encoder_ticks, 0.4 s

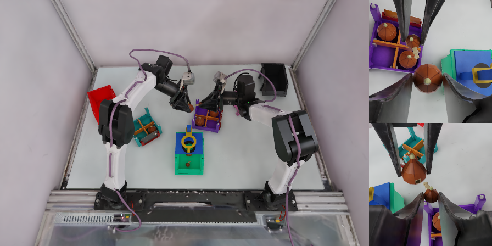R joints 17 105 60 24 -61 -6, 380 -40 172, 18 97 -17, 96 -21 -20, 19. L joints -21 124 111 -63 58 56, 367 21 172, -19 -84 -51, -96 6 26, 39. Camera -174 13 968, 50 3 -87, 1 -100 -3
2238,3239,2733,2326,1349,1982,19,1804,3460,3314,1326,2710,2681,39

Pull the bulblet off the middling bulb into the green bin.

2213,3232,2733,2338,1374,1977,0,1819,3469,3316,1274,2675,2679,0
